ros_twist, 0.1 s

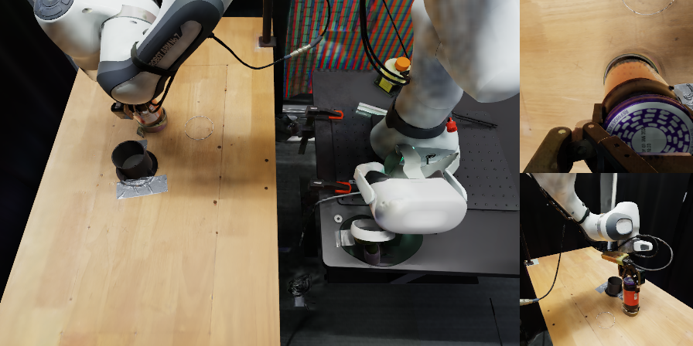R 657 -15 116, 0 -27 -96, -1 96 -27, 72. Camera 326 498 761, 3 -46 -89, -100 -8 1

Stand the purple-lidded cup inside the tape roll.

twist: {linear: {x: 0.001, y: 0.002, z: -0.028}, angular: {x: 0.00, y: 0.00, z: 0.00}}
gripper: {position: 0.033}
